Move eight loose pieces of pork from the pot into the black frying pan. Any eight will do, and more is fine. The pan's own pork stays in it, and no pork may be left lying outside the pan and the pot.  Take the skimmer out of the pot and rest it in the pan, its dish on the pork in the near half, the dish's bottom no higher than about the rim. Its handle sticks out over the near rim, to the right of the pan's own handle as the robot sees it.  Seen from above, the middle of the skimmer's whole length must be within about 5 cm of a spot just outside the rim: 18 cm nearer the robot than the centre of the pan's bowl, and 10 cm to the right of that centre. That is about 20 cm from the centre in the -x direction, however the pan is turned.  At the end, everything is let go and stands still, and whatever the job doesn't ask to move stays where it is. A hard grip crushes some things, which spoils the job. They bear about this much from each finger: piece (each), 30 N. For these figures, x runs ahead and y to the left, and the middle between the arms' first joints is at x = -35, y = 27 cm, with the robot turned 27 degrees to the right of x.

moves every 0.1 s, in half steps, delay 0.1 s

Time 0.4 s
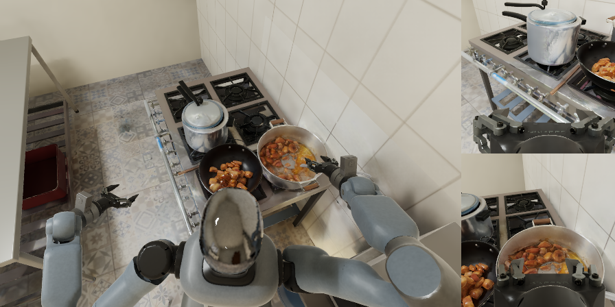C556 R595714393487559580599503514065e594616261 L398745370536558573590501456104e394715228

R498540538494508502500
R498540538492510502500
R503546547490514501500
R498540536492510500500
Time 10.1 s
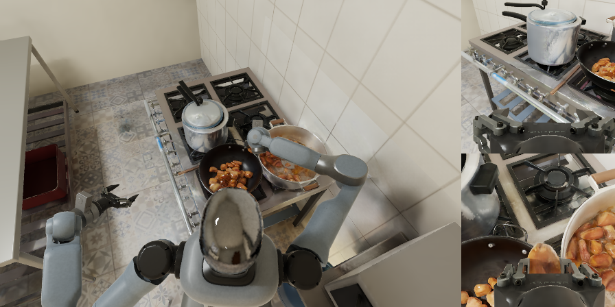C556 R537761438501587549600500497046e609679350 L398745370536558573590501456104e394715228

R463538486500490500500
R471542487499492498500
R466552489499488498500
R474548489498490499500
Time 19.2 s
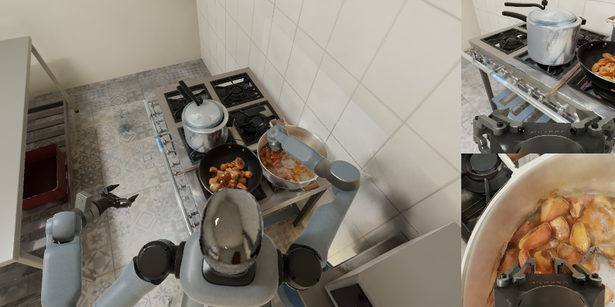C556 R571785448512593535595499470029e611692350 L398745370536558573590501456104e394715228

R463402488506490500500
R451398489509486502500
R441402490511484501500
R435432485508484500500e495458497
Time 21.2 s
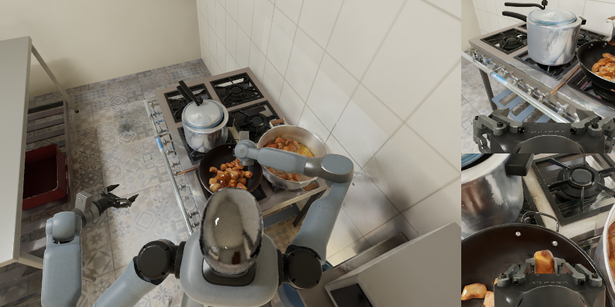C556 R521771436496583556600501506029e602686356 L398745370536558573590501456104e394715228

R463538488504494499500
R463536486502494499500e475504513
R463532494504494501500e473504514
R465534493504494499500
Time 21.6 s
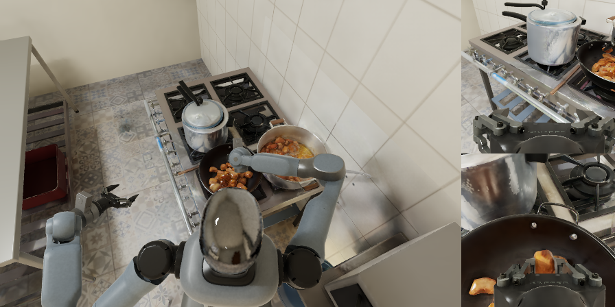C556 R514779433494582557600500510029e598688358 L398745370536558573590501456104e394715228

R482520497
R485518498
R486516502501498502500
R485520498
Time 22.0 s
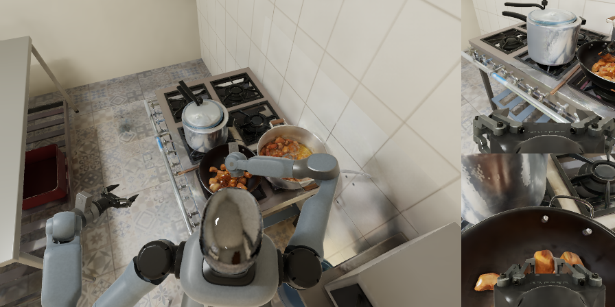C556 R509783433493581558599500512029e594690360 L398745370536558573590501456104e394715228

R490516501
R487514499
R489512499
R490510501502498499500
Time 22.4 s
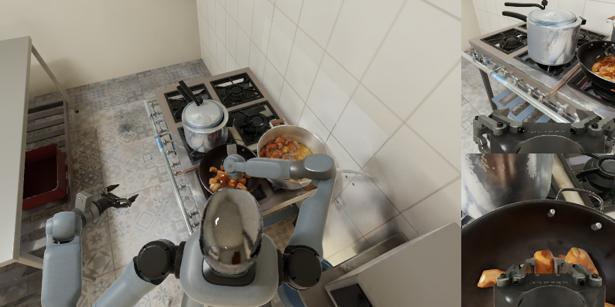C556 R507787432493581558599500512029e592693361 L398745370536558573590501456104e394715228

R490510501
R492510500
R494504502500500500514
R497500503500500500509
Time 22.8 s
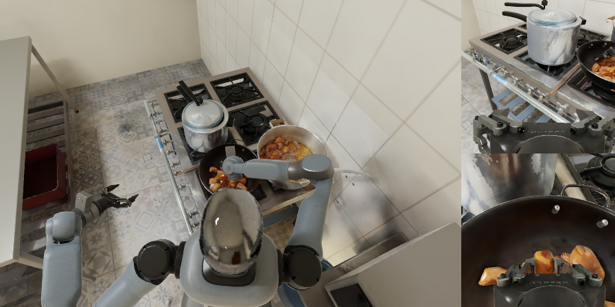C556 R506789432492581558599500513030e591694361 L398745370536558573590501456104e394715228

R499498502500500500505
hold
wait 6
R516466498
R532434495
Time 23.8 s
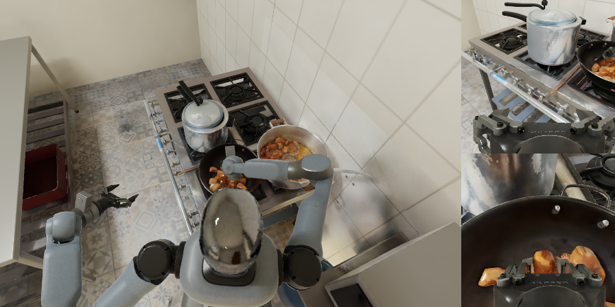C556 R506788432492581558599500513038e592693360 L398745370536558573590501456104e394715228

R557416502502498501506
R571420502502494499506
R585424505502494499505e572436448
R581424508501494502500e569436443
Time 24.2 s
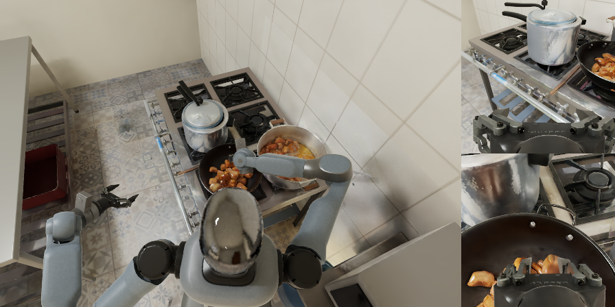C556 R519773432491581558599500516042e604684354 L398745370536558573590501456104e394715228

R590434508500494500500
R588442510502492499500
R579462508502494499500
R575474508500496500500e536466452
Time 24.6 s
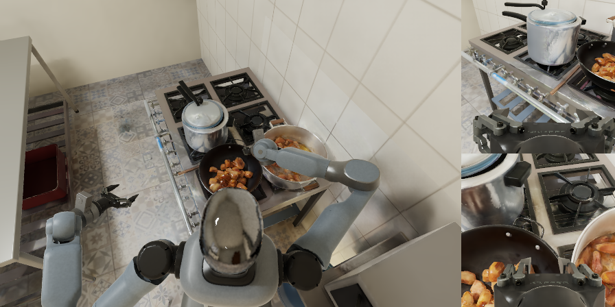C556 R538759434487581558598500522043e618674341 L398745370536558573590501456104e394715228

R551486502e518464468
R557498509501496498500
R564516506501494498500
R560518506e516488475
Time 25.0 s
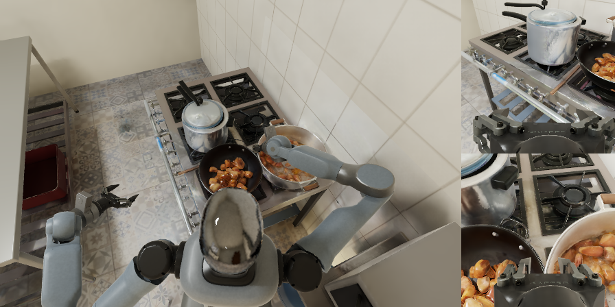C556 R547758435485581557597500526043e622671335 L398745370536558573590501456104e394715228

R549528503500498500500e508484483
R552536506
R551536504498500499500
R540540503498498499500
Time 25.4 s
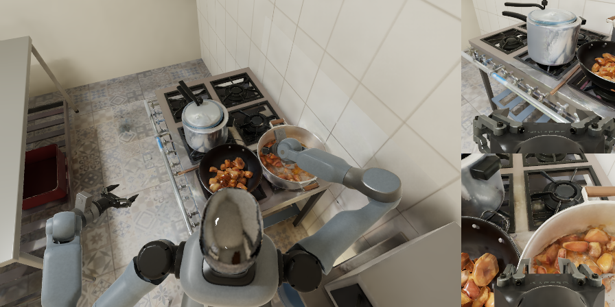C556 R558765436484581556596500527043e626670330 L398745370536558573590501456104e394715228

R537542504e499494498
R542550500500500500500e498490499
R523524502
R516520504
